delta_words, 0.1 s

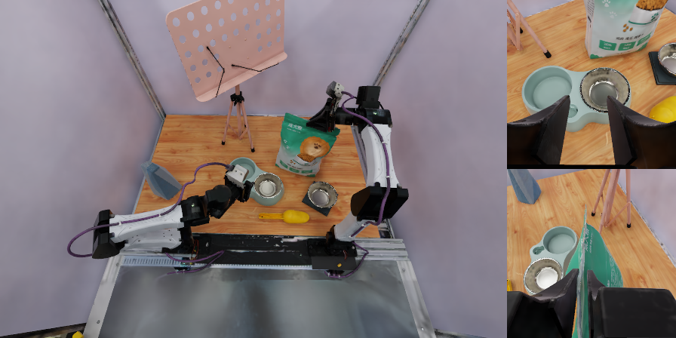R 205 585 552, -90 25 35, 36 1 93, 9. L -32 710 373, 54 21 81, 83 1 -55, 44. Camera 941, -1 86 51, 100 1 0

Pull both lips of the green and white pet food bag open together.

R right 1 up 4 tipaway 0 close 9 L tipaway 0 close 1
